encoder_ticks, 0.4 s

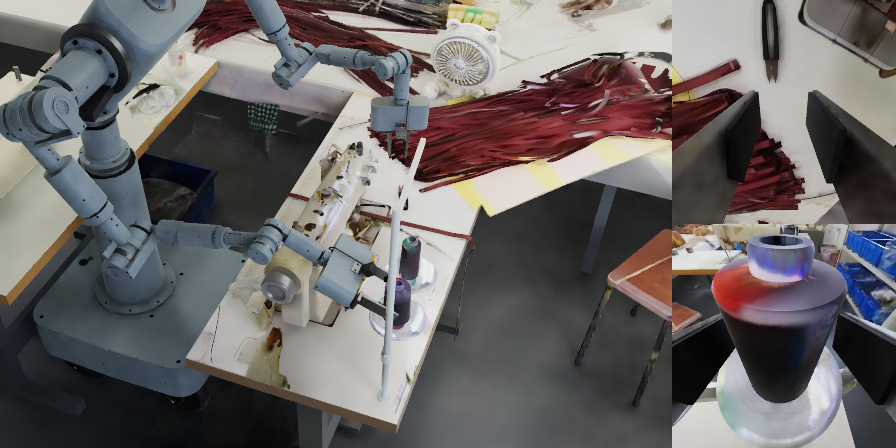R joints 158 -95 -86 -80 0 42 -7, 736 -262 251, 91 3 -42, 4 -100 0, 79. L joints -154 -83 114 -91 -17 109 40, 534 375 130, 0 -1 -100, -91 -42 0, 36. Camera 1050 -1428 1620, -26 68 -69, 93 36 0
3842,964,1074,1141,2048,2527,1964,79,298,1104,3345,1017,1859,3289,2502,36

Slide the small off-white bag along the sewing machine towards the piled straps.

3826,961,1074,1098,2049,2562,1963,79,298,1104,3345,1017,1859,3289,2502,36
